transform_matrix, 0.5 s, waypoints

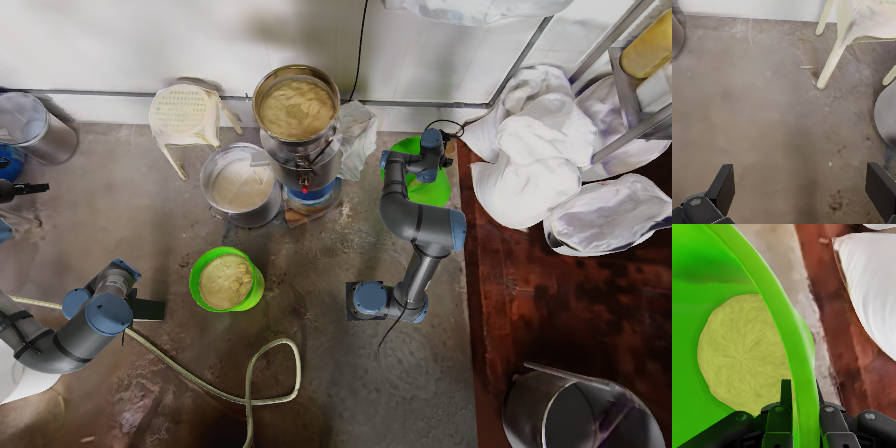R 578 -883 352, 6 -38 -93, -33 -88 34, 12. L 374 595 696, 47 2 -88, 3 -100 0, 88. Camera -100 -391 1772, 28 -1 -96, -3 -100 1
right matrix: 0.943 -0.327 0.059 0.578 -0.283 -0.883 -0.375 -0.883 0.174 0.337 -0.925 0.352; gripper: 0.012
left matrix: 0.880 0.025 0.475 0.374 0.021 -1.000 0.015 0.595 0.475 -0.004 -0.880 0.696; gripper: 0.088

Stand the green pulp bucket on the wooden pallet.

right matrix: 0.940 -0.333 0.074 0.400 -0.282 -0.880 -0.382 -0.970 0.192 0.338 -0.921 0.382; gripper: 0.000
